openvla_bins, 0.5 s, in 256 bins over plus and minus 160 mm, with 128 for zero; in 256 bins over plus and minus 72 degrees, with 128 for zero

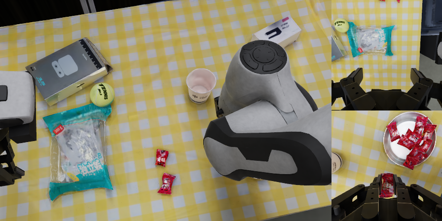R 147 51 821, 0 41 91, 44 82 -37, 20. L -248 61 584, 2 39 92, 16 91 -39, 85. Camera 880, 0 -41 -91

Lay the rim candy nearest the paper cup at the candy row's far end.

28 112 164 128 128 128 0 128 128 128 128 128 128 255
